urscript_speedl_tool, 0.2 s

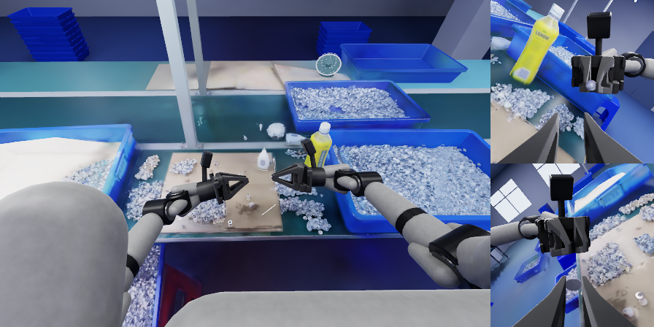R 92 523 464, -100 1 -1, 0 57 82, 13. L -1 533 461, 94 -3 33, 26 -54 -80, 21. Base. Camera 691, 0 71 70, 100 -1 0

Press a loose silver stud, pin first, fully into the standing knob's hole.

speedl(in_tool([0.002, -0.026, -0.146, 0.00, 0.00, 0.00]), a=5) # right
rq_move(255) # right
speedl(in_tool([-0.057, 0.016, -0.046, 0.71, -0.06, 0.12]), a=5) # left
rq_move(193) # left
set_base([0.000, 0.000, 0.00])
